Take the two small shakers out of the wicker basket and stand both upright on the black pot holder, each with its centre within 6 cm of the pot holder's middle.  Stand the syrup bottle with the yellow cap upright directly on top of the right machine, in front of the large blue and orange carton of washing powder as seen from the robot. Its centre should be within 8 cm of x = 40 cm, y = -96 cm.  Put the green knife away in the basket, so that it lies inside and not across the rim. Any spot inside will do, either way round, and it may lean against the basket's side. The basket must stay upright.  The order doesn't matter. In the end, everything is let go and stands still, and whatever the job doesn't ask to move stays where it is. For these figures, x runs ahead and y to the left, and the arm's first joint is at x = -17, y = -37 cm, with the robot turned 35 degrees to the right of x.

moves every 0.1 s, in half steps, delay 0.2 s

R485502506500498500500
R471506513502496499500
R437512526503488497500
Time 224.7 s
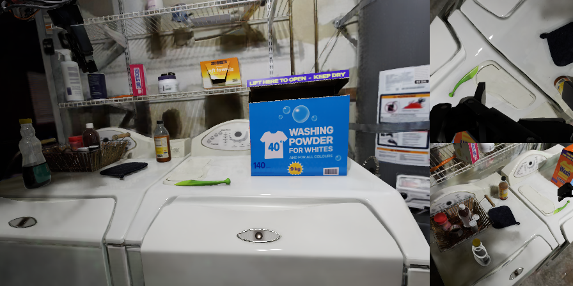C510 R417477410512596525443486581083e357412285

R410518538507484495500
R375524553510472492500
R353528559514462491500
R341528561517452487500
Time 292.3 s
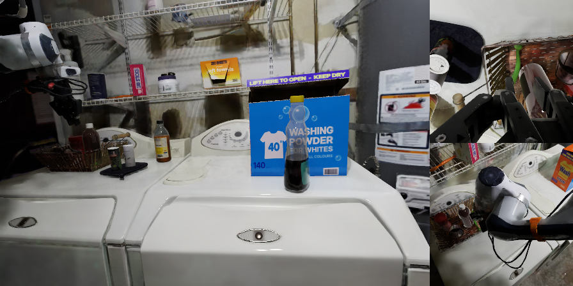C510 R358511480506596529405496531025e382420348

done
